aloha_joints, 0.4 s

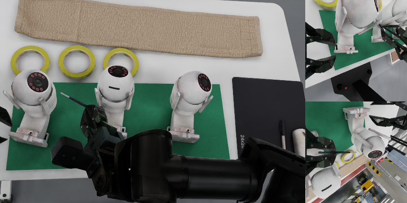R joints -42 -29 80 -125 -51 63 -60, 406 40 106, 80 28 -54, 59 -54 60, 7. L joints -38 67 -56 -97 11 2 -68, 365 245 66, -13 -51 -85, -97 23 1, 33. Camera 152 -3 851, 35 -15 -93, -5 -99 14
[-0.657, 1.167, -0.981, -1.701, 0.200, 0.034, -1.190, 0.34, -0.738, -0.509, 1.390, -2.187, -0.898, 1.092, -1.043, 0.07]

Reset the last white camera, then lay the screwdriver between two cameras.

[-0.648, 1.151, -0.991, -1.697, 0.186, 0.040, -1.172, 0.00, -0.738, -0.509, 1.390, -2.187, -0.898, 1.092, -1.043, 0.00]
